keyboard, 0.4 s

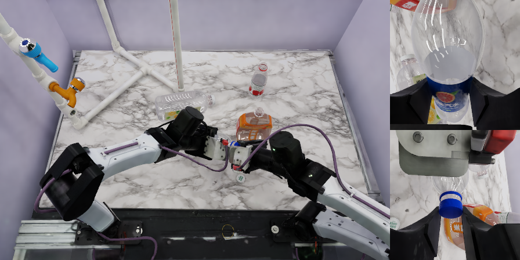R 135 795 387, -73 45 51, 13 -64 76, 29. L 34 849 447, 64 68 34, -16 56 -81, 49. Camera 957, 0 87 49, 100 0 0

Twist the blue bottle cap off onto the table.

R> d11 r12 s7 j1 x29 L> d1 r1 x41
